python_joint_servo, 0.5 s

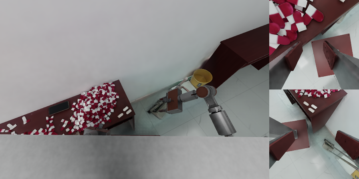R joints 112 -71 -109 -84 56 84 -63, 389 -183 199, 9 56 -82, 99 -17 -1, 84. L joints -56 -95 126 -105 33 61 -27, 246 246 48, 35 -5 -94, -18 -98 -1, 42. Torso joints 280. Base. Camera 63 -1 974, 51 1 -86, 1 -100 -1
right.servo_j([1.955, -1.240, -1.901, -1.471, 0.973, 1.469, -1.103])
right.gripper.move(0.084)
left.servo_j([-0.971, -1.651, 2.208, -1.832, 0.582, 1.060, -0.477])
left.gripper.move(0.042)
torso.move(0.280)
base.move(0.000, 0.000, 0.000)

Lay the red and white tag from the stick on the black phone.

left.servo_j([-0.896, -1.686, 2.128, -1.865, 0.612, 1.004, -0.559])
left.gripper.move(0.043)
base.move(0.000, 0.000, -0.002)
